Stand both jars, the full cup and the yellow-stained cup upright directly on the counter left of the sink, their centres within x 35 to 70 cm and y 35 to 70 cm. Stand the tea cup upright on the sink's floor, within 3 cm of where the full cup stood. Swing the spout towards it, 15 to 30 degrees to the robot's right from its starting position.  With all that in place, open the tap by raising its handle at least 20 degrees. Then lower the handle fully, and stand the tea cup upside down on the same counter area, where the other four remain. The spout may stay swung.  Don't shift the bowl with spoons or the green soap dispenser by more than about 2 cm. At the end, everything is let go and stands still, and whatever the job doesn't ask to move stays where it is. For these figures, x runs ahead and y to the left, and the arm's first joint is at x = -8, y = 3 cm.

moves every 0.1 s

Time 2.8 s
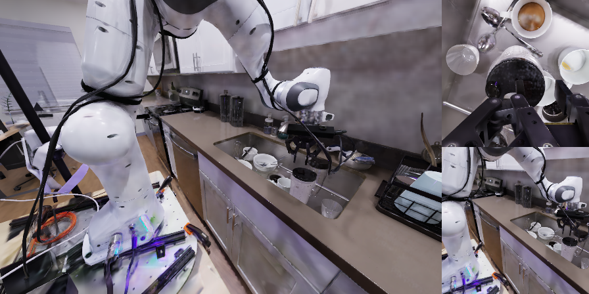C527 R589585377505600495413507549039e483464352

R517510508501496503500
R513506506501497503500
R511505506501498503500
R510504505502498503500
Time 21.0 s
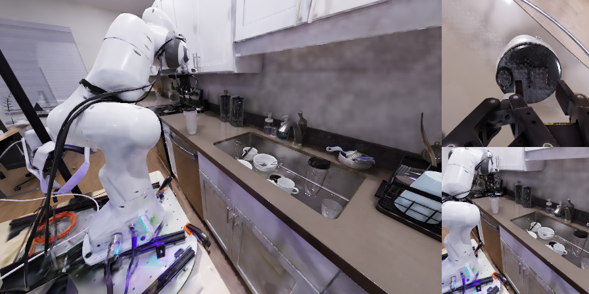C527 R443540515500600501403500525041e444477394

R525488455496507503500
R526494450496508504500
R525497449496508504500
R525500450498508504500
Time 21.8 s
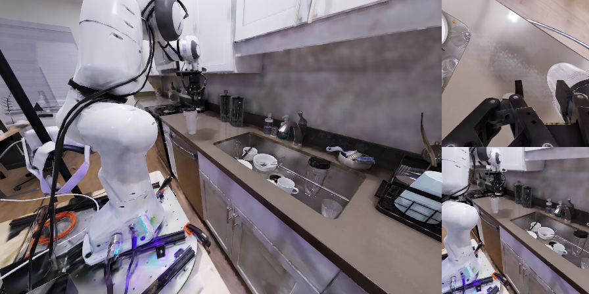C527 R462540492497600494408499540041e450462377

R525512458500508505500
R525515460500507505500
R525517462501507505500
R524518464501506505500
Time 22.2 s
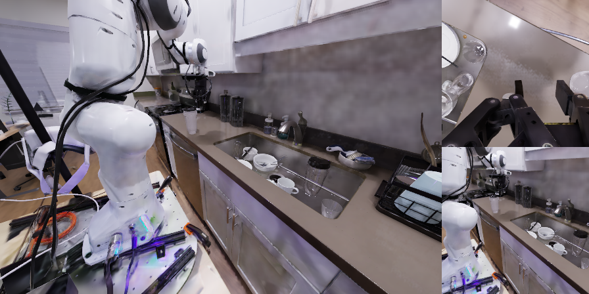C527 R472546482494600492412498547041e451458371

R524519465501506505500
R524519466501506505500
R524518468501506504500
R524518468501506504500
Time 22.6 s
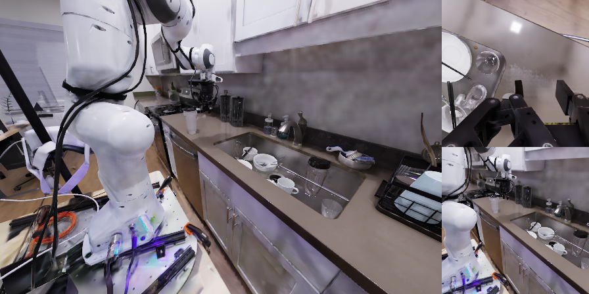C527 R482553473491599491415497553041e453456367

R524518469502507505500
R523518470502507505500
R524518470502507505490
R524518470502506504490
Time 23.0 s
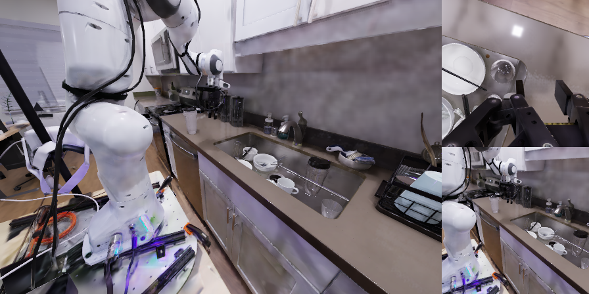C527 R491560464488599491420495560035e455455365

R524518471502506504492
R524518471502506504500
R524518472502507505500
R524517473502507505500
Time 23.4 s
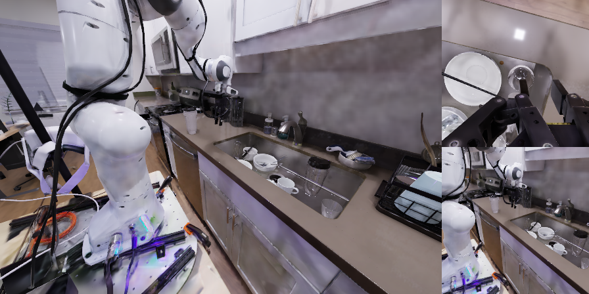C527 R500567454485598491424494565032e457455363

R525518474502507505500
R525519475502507504500
R525520476502507504500
R526522477502507504500
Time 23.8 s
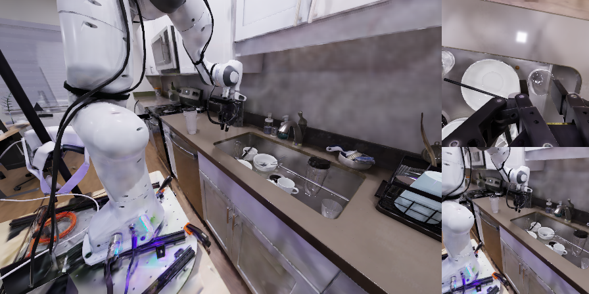C527 R509573445482598491430494571032e460456361

R527523478502507505500
R527524479502506505500
R528524479502506505500
R529525479502507504500
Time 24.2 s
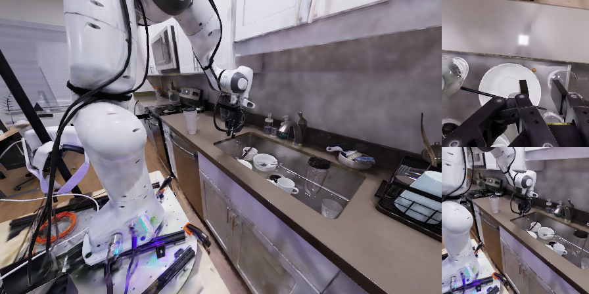C527 R518580436478597491435492576032e464457361

R529524480502507504500
R529524480502507504500
R529524480502507504500
R530524481502507504500
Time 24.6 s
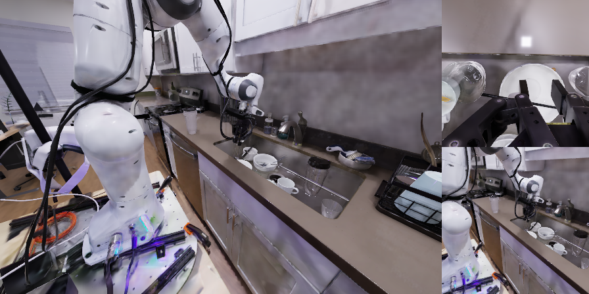C527 R527588427475597491441492580032e470460362

R531524482502507504500
R533524483502507504500
R534523484502507504500
R535524485502507504500
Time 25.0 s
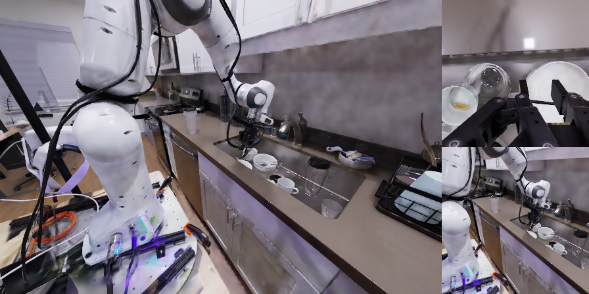C527 R536595418472596492447492584032e475463362

R535524485502507504500
R535525485502507504500
R536525485502507504500
R536525484502508504500
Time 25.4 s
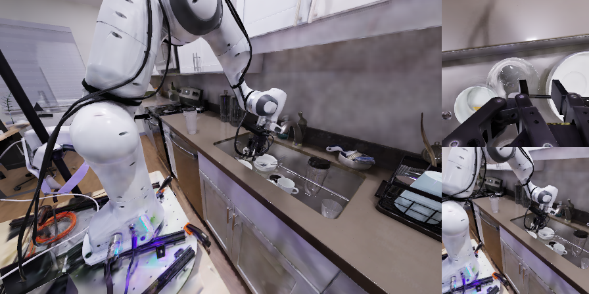C527 R545602409470595493453492588032e482468363

R536525484502508504500
R536525484502507504500
R536525483502507504500
R535524484502507505500
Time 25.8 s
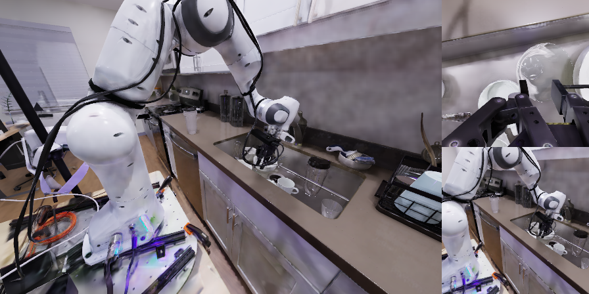C527 R555609401468595494460492591032e489474362

R535524483502507505500
R535524483502507506500
R535523484502507505500
R526517492502505505500
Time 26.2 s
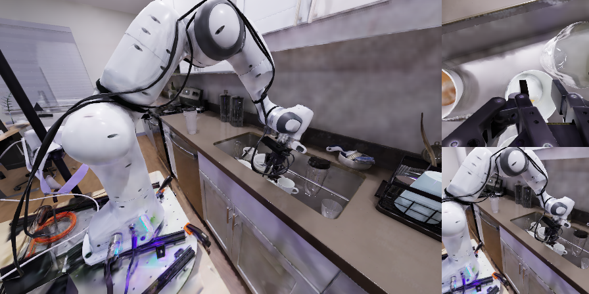C527 R564616393465594496467492594032e496481361

R523515494502505504500
R520513497503504504500
R519512497503504504500
R518510497503504504500
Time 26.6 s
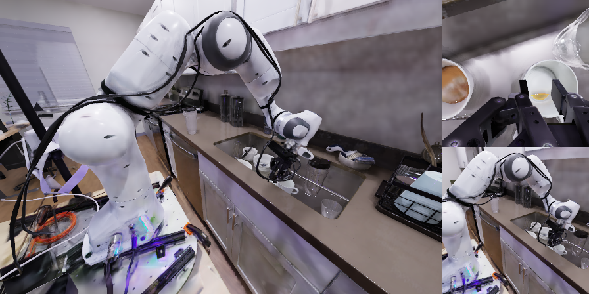C527 R569620389464593496471492595032e500487361

R516509498503503504500
R513507501503502503500
R510505503503502503500
R509505503503502503500
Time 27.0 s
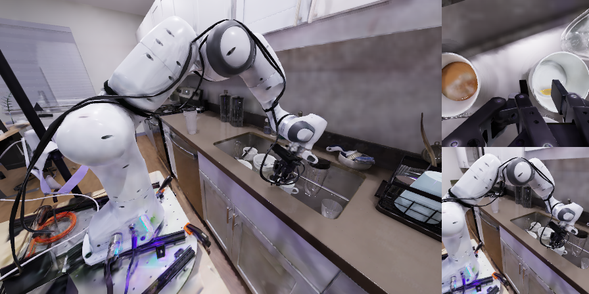C527 R572622387463593497473492596032e502490360

R509504503503502503500
R510504502503502503500
R510505501503502503500
R508504503503502503500
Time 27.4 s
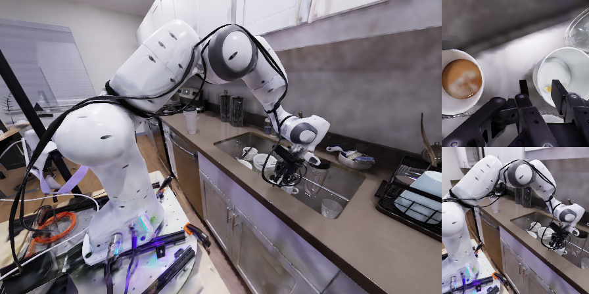C527 R574623385462593497474492596032e504492360

R506502504503502503500
R504501506503501502500
R503500507503501502500
R502499507503501502500
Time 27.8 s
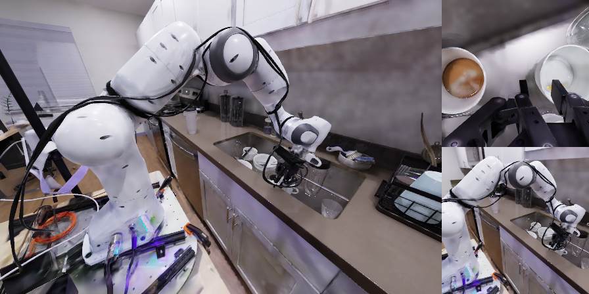C527 R574624385462592497474492596032e504493359

R502499507503501502500
R502500506503501502500
R502501503
R502501501
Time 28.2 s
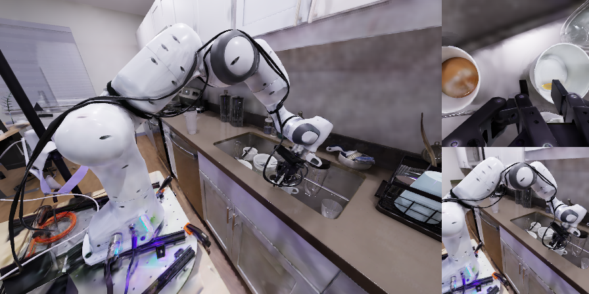C527 R575624387461592500475490596032e505494359

hold
hold
hold
R499499501
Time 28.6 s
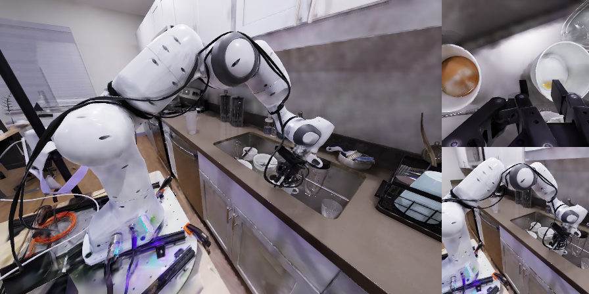C527 R575624387460592500476489596032e505495359

R498499501
R498499501
R498499501
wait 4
R497505500
R495511501
R491523502
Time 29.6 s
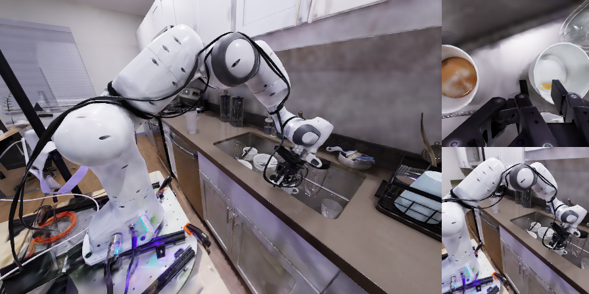C527 R574625387460592500475489596032e505495359

R489531502
R491530502
R492529501
R494525500
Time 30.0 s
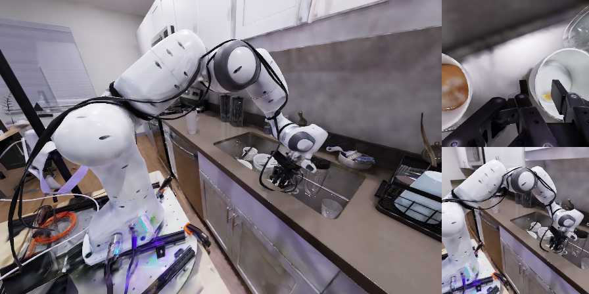C527 R571632387459591500475489596032e506498360

R495521500
R496518500
R497516501
R498515501
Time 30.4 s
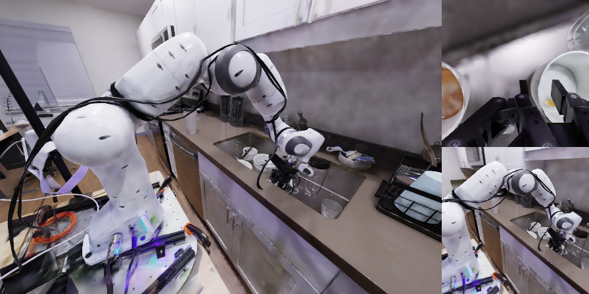C527 R569636387459591500476489596032e507500360

R498514501
R498514500
R498514500
R499512500
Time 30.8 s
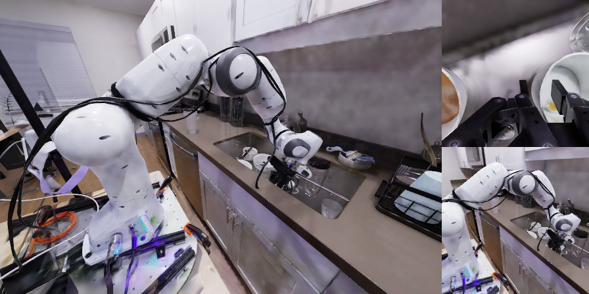C527 R568639387459591500476489596032e507501361

R500509500
R501507500
R501505500
R501505500500500498468
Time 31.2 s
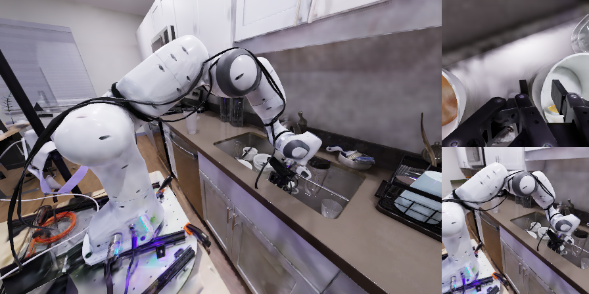C527 R568640387459591500476489596031e507501361

R501505500500500498468
R501504500500500498470
R500503501500500499480
R500501501500499499489
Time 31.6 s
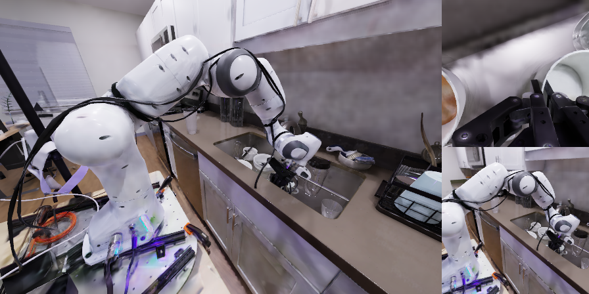C527 R568641387460592501476489596006e507501361

R499501500500499500494
R499501500499499500494
R499501500499500500494
hold
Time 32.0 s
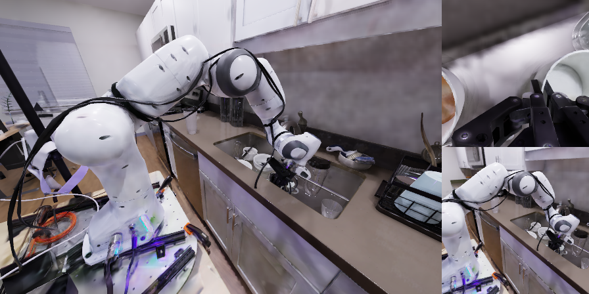C527 R568641388460592501476489596006e507501361

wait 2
R500501498
R500501498
R500501498
R500501498
R500501498
R500501498
R500501498
R500501498
R500501498
R501493498
R503485499
R505472499
R507460500
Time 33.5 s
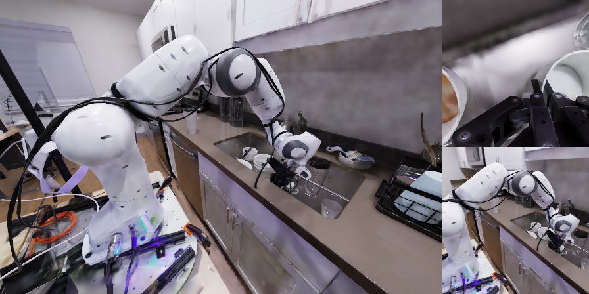C527 R569640387461592500476490597006e507500361

R508444503
R508432504
R505419506
R502412507
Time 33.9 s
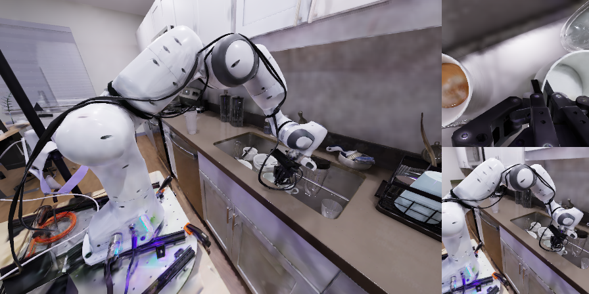C527 R572627388461592501477489597006e504494360

R491412514500501500494
R480415519500502500494
R467423527499503500494
R458429532499504500494
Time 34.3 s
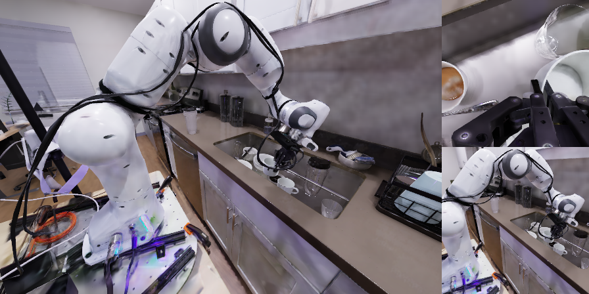C527 R569607395462592502479489597006e497482360

R452436538500505500494
R449441541500505500494
R451449540501505501494
R456456538502505500494
